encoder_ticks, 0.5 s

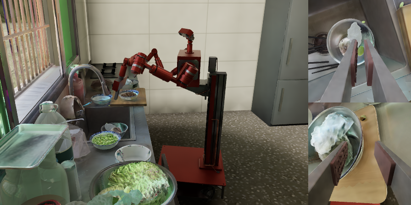R joints 145 -77 -72 -95 32 120 3, 565 -344 143, 57 37 -73, 10 -92 -39, 35. L joints -31 71 32 -91 -105 58 -60, 579 236 120, 31 -8 -95, -11 -99 5, 7. Torso joints 589. Base. Head 31 46. Camera 6 2093 784, 14 -93 -34, -99 -15 0
3696,1176,1231,962,2411,3414,2078,35,1700,2861,2408,1010,852,2713,1363,7,589,0,0,2048,2406,2569

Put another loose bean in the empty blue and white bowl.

3696,1176,1231,962,2411,3414,2078,34,1804,3013,2396,1232,933,2562,1539,4,589,0,0,2048,2405,2567
